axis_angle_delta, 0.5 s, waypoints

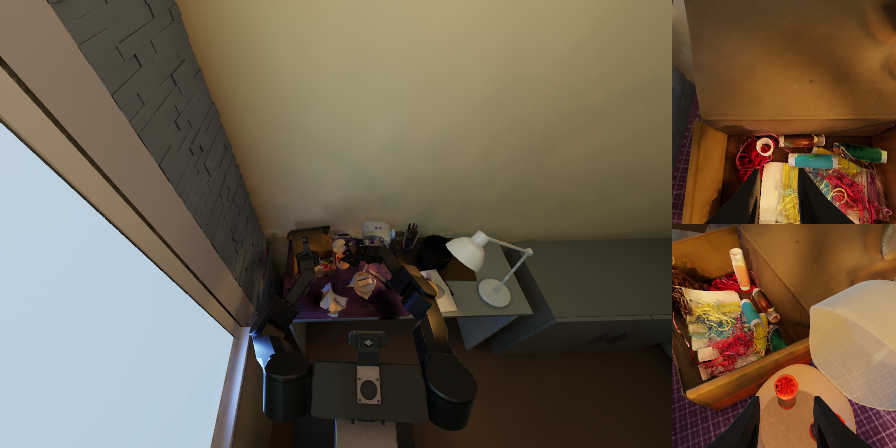R 608 66 82, 26 79 -56, 95 -32 -1, 33. L 582 236 121, 66 11 -75, 18 -98 0, 23. Camera -95 61 1216, 63 3 -78, 3 -100 -2

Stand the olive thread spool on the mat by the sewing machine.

right position: 0.2 1.1 -1.0; rotation: -0.99 -0.08 0.07 0.3; gripper: 2.6
left position: 0.1 -0.2 0.2; rotation: -0.76 -0.16 -0.62 0.4; gripper: 2.4
